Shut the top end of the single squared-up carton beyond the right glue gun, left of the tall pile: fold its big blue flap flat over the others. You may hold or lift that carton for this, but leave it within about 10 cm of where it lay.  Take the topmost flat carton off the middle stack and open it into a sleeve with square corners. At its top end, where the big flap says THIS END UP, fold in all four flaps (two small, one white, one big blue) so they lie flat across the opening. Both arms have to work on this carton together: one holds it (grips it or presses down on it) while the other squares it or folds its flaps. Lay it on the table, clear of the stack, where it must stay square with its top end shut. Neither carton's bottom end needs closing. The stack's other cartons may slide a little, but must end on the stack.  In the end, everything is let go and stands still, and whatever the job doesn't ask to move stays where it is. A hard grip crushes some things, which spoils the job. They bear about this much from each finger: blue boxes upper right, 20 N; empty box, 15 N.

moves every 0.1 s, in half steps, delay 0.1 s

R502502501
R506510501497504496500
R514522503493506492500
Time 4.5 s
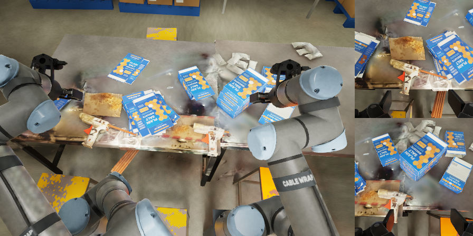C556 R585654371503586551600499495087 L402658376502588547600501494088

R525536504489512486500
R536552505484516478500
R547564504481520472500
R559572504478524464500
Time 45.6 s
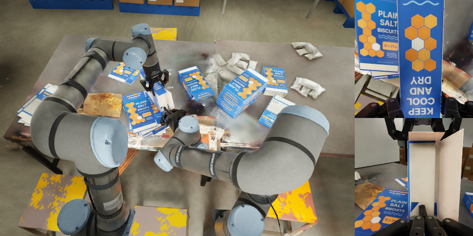C556 R488716411453522586587492549000 L483701420518597485587491548054

R517430464
R519416456
R517410455
R513408462
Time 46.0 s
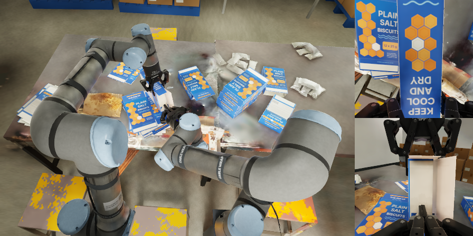C556 R489709408453522586587492549000 L483701420518597485587491548054

R510408467
R500398482
R492390494
R486382506
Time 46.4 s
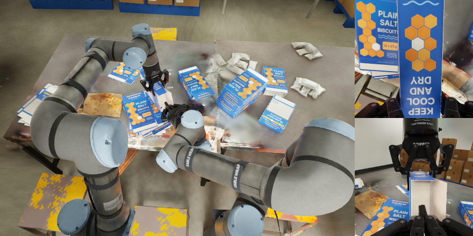C556 R490697404453522586587492549000 L483701420518597485587492548054

R480376512
R486404511
R489432508
R494460503
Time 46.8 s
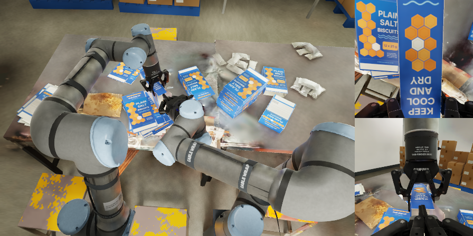C556 R488684405453522586587492549000 L483701420518597485587492548054

R496480503
R499490502
R500494500
hold
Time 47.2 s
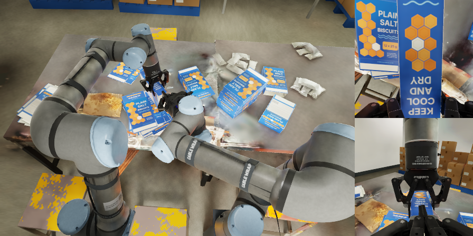C556 R488682405453522586587492549000 L483701420518597485587492548054

hold
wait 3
R494506511
R489510521
R484512530
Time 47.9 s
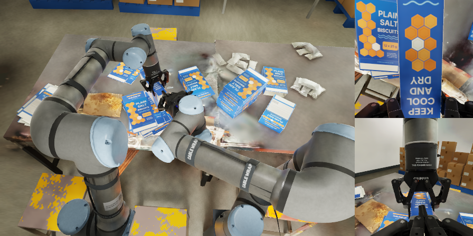C556 R488681406453522586587492549000 L483701420518597485587492548054

R481516537
R480516539
R486524531
R491532522
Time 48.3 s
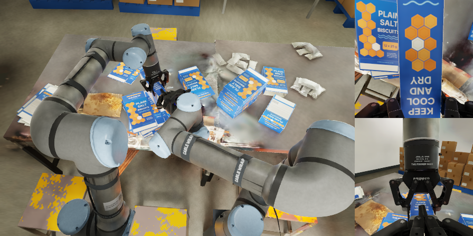C556 R486683410453522586587492549000 L483701420518597485587492548054

R494540515
R499546511
R501552507
R502546505
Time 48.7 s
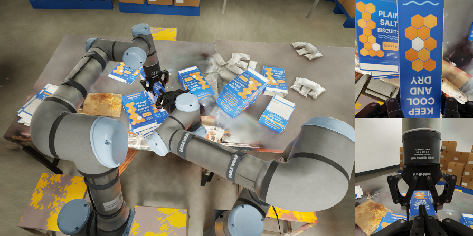C556 R485687412453521586587493549000 L483701420518597485587492548054

R502548505
R500548509
R499550511
R497544510
